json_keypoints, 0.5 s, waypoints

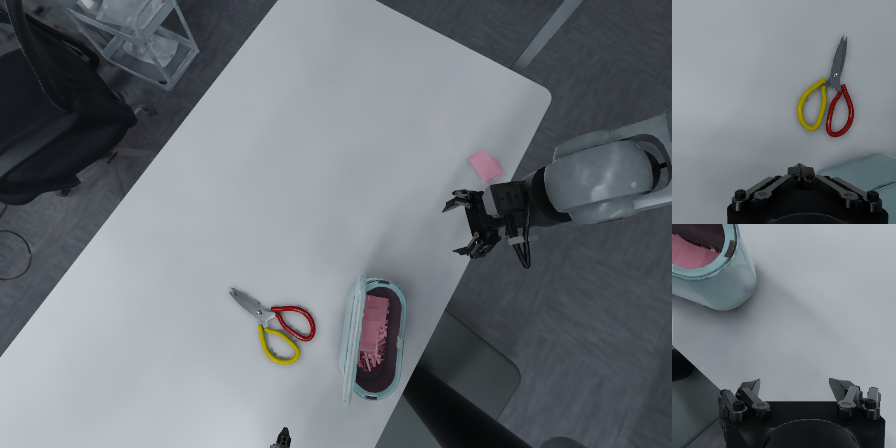R 330 -290 115, 13 13 -98, 77 -63 2, 80. L 357 163 178, 15 -23 -96, 31 -91 27, 0. Camera 436 -37 762, 12 -18 -98, -77 -63 2
{"right": {"points": [314.6, -305.8, 233.3, 291.6, -258.4, 114.4, 369.3, -321.9, 116.4]}, "left": {"points": [339.5, 190.4, 293.8, 360.3, 153.7, 181.0, 354.2, 172.0, 175.7]}}

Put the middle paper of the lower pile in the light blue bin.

{"right": {"points": [336.4, -484.8, 166.5, 292.6, -462.3, 45.9, 385.7, -501.4, 47.1]}, "left": {"points": [339.3, 190.5, 293.6, 360.2, 153.9, 180.8, 354.0, 172.1, 175.5]}}
